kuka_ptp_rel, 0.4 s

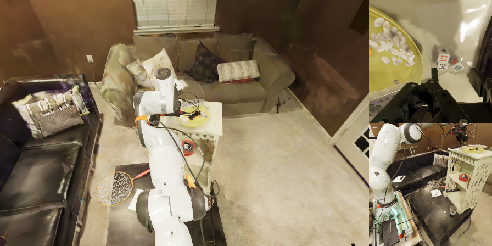R joints 11 37 -11 -50 4 111 10, 823 60 781, 40 -1 -92, 10 99 3, 47. Camera 0 5 1512, 70 -3 -71, -4 -100 1

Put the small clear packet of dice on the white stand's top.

PTP_REL {A1 2.77, A2 -11.06, A3 -1.38, A4 -10.39, A5 -1.57, A6 -0.60, A7 0.40}
GRIP(48.2)
